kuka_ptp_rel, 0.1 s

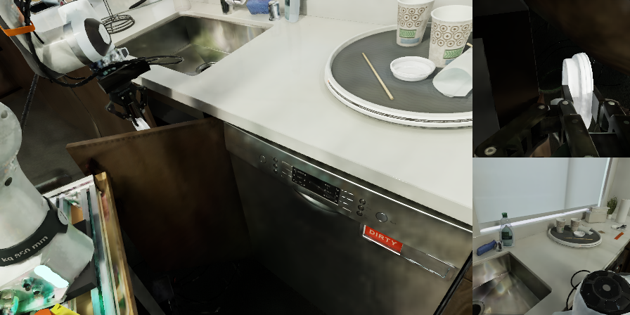R joints 52 17 6 -140 -23 152 -27, 247 391 690, 8 -12 -99, -96 -27 -5, 22. Camera 274 -494 1207, 20 72 -67, 90 -41 -17

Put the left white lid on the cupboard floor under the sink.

PTP_REL {A1 0.18, A2 2.12, A3 -0.07, A4 1.02, A5 -0.36, A6 0.82, A7 -0.19}
GRIP(0.0)
